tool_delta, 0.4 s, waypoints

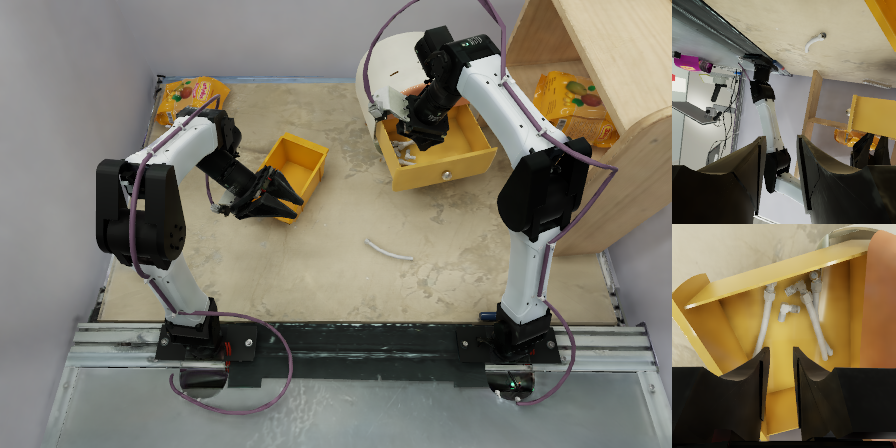R 172 706 563, -32 94 10, 0 -10 99, 23. L -96 713 402, 69 65 -32, 27 18 95, 33. Camera 879, -1 89 46, 100 1 0

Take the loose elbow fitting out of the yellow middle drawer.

R494504528502501499499 L500500500500499500500
